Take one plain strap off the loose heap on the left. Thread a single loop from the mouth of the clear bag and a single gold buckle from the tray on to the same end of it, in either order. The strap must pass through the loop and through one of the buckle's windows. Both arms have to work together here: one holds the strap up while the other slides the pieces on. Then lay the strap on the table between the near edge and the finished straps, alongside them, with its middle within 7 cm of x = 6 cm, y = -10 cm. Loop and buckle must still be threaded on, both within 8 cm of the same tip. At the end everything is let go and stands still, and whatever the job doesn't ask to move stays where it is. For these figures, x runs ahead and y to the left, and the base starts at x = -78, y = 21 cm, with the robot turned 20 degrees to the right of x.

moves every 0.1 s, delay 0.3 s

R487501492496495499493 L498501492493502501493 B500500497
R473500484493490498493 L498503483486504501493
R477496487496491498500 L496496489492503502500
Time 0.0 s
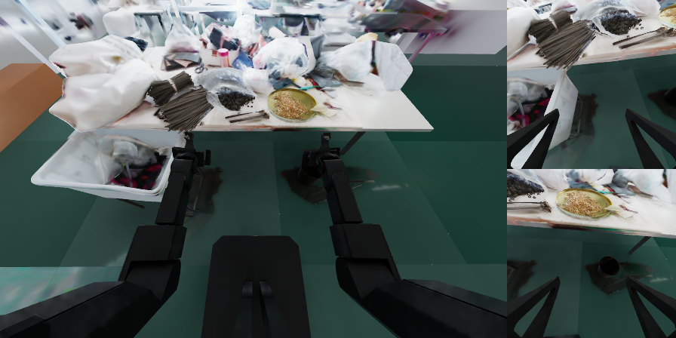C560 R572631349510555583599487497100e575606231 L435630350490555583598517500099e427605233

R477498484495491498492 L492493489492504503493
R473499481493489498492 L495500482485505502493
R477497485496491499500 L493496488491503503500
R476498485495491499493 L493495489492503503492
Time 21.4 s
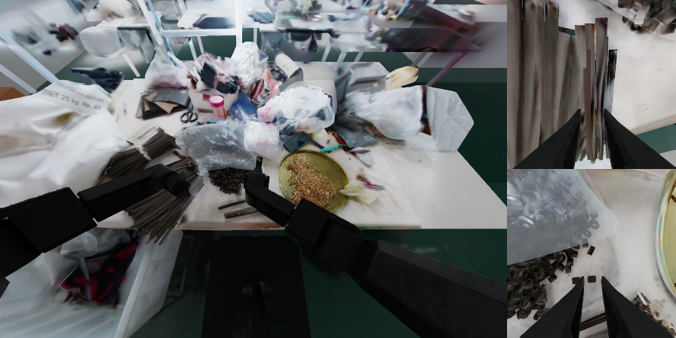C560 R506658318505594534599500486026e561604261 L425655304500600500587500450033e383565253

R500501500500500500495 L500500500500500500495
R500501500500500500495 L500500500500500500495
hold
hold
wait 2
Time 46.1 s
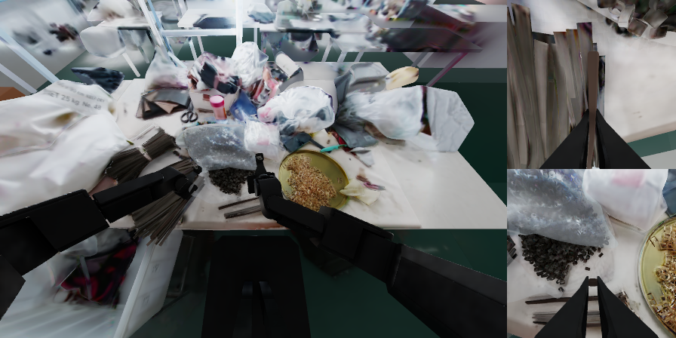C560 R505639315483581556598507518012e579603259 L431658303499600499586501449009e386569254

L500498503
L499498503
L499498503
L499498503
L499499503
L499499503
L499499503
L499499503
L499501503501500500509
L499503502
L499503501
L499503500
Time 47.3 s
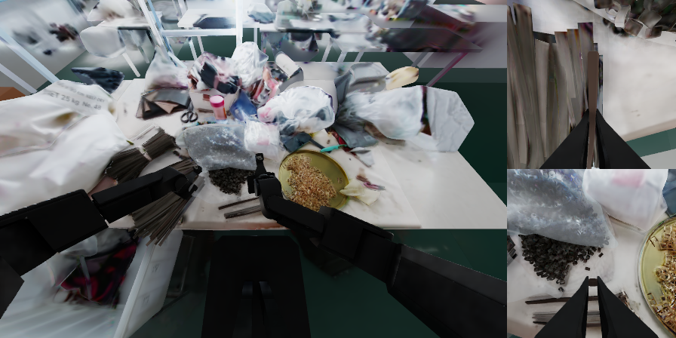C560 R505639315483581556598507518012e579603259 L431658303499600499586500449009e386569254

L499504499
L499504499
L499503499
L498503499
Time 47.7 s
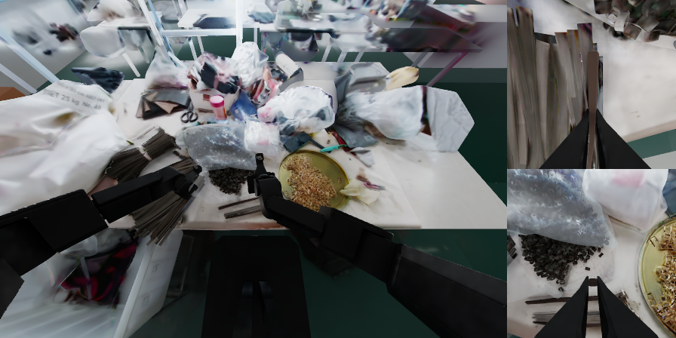C560 R505639315483581556598507518012e579603259 L431658303500600500586500449009e386569254

L498502499
L499502499
L499502499
L499502499
L498501499
L498501499
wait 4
L499502500499500500506
L498503501
L498504502
L498503502
L497503501500499501514
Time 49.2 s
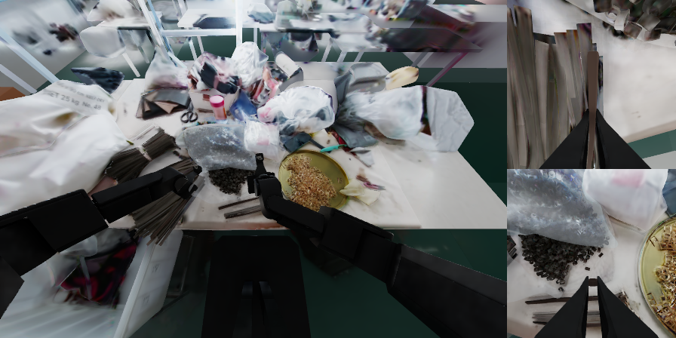C560 R505639315483581556598507518012e579603259 L431658303500600500586500448009e386569254

L497502501500499501509
L498502500500500500505
L500502499
hold
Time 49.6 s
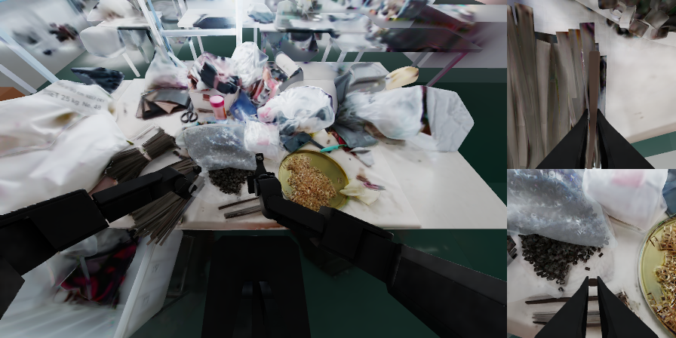C560 R505639315483581556598507518012e579603259 L430659304499600500586500449015e386569254

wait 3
L499501499502499498500
L499500499505499497500
L500500498507500496500
L500499497507500496500
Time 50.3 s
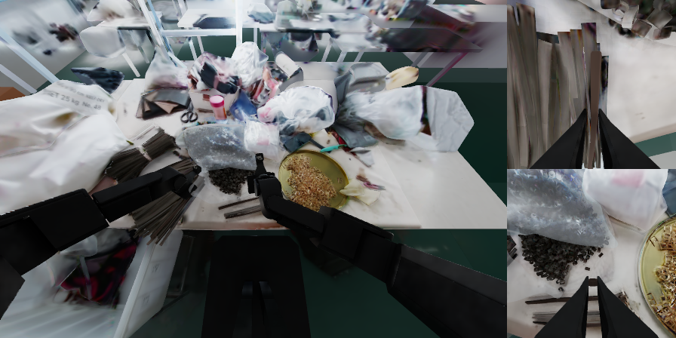C560 R505639315483581556598507518012e579603259 L430659304500600500586500448018e386569254

L501499497504500497500
L501500497
L502500497
L502500497
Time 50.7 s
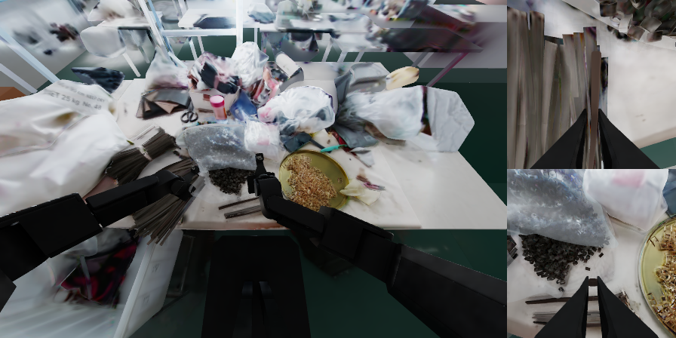C560 R505639315483581556598507518012e579603259 L430659304504600508586500449017e384568252

L502500497
L502500497
L502500497
L502500497
L502500497
L502500497
L502500497
L502500497
L502500497
L502500497500500499482
L502500497500500499482
L501501498500500500488
L500500498500500500492
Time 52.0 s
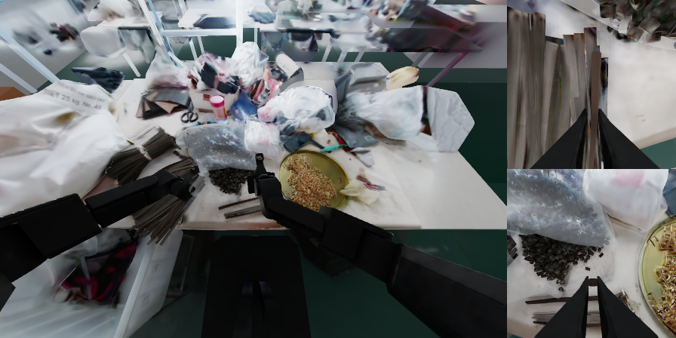C560 R505639315483581556598507518012e579603259 L430659304505600509586500449017e384568252

L500500498500500500492
L500500498500500500492
hold
hold
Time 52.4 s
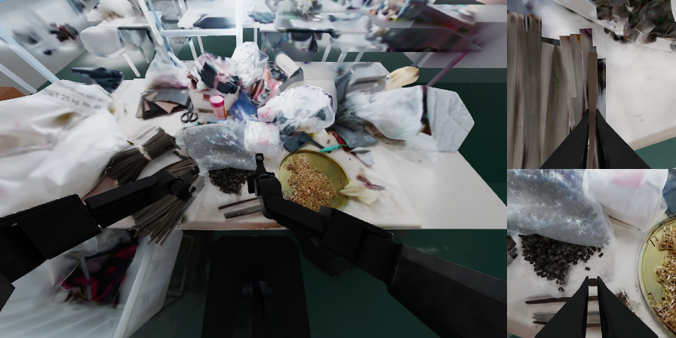C560 R505639315483581556598507518012e579603259 L431659304506599509586500449009e384568251

hold
hold
hold
hold
L500501499499500500509
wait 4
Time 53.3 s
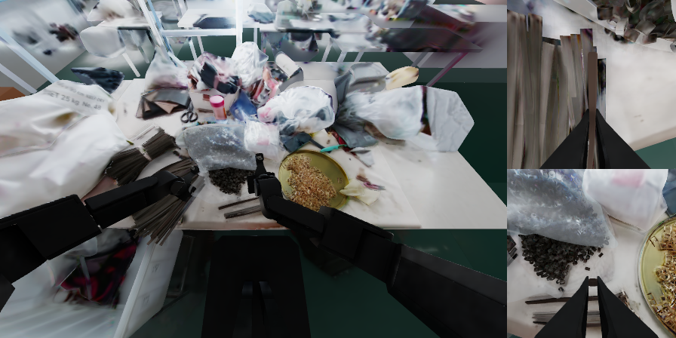C560 R505639315483581556598507518012e579603259 L431659304505599509586500449009e384568251

L500499500
L500497500
L500495501
L499494501
L498495501
L498495502
L498496502
L498496502
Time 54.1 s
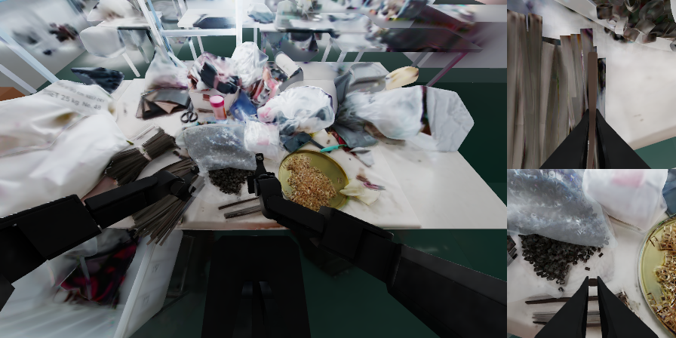C560 R505639315483581556598507518012e579603259 L431659304505599509586500449009e384568251

L498496502
L498496502
L498497502
L499498502
L499499502
L499499502
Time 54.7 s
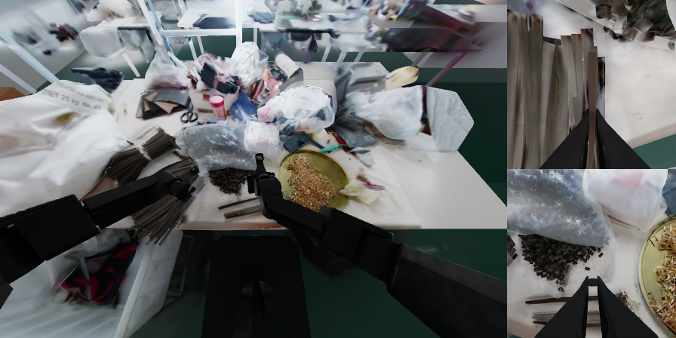C560 R505639315483581556598507518012e579603259 L430658303505600508586500449009e384568251

L499499502
L499499501
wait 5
L499502501501500500506
L499504501
L499505500
L501506499
L501506499499500500525
L501506499499500500525
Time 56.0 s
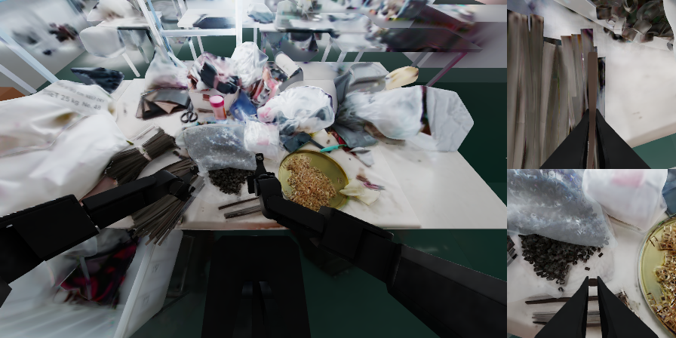C560 R505639315483581556598507518012e579603259 L430658303505599509586500449009e384567251

L502505499499500500516
L501506498
L503506498
L503506497
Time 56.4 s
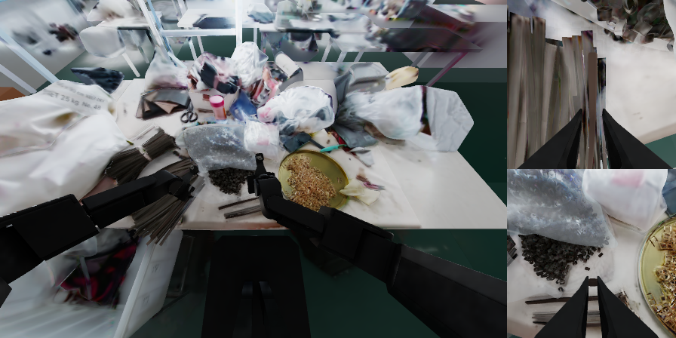C560 R505639315483581556598507518012e579603259 L430658304506599509586500449030e384567251

L503505497
L502505498
L500504499
L500502498
L502501497
L504500497
L506499497
L506499496
L508499496
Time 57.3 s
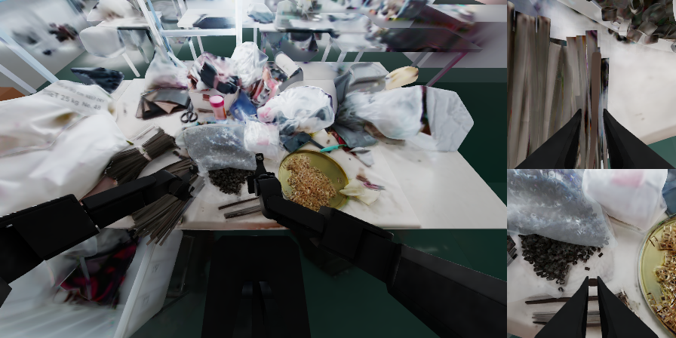C560 R505639315483581556598507518012e579603259 L429658304505599509587500450032e384567251

L509499496
L509499496
L508499496
L507500496
L506500496
L505501497
L503501498
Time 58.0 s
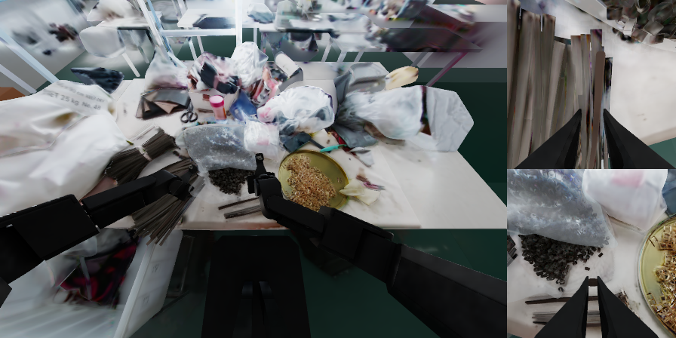C560 R505639315483581556598507518012e579603259 L429658304504599510587501451032e384567251

L502500500
L502500500
hold
L503501499
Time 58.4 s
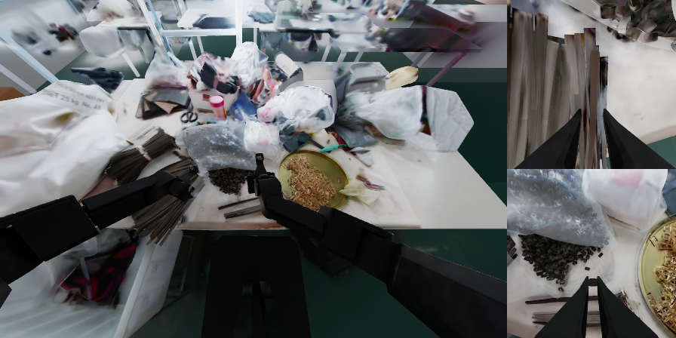C560 R505639315483581556598507518012e579603259 L430658303504599509587501450032e384568251

L504501498
L505501498
L505501498
L504501499
L503501499
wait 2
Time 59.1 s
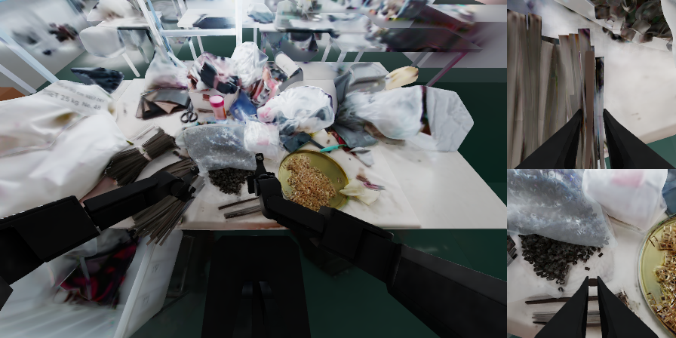C560 R505639315483581556598507518012e579603259 L431658303505599509587501450032e384568250

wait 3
L500501499
L500502500
hold
hold
L498501500
L497501500
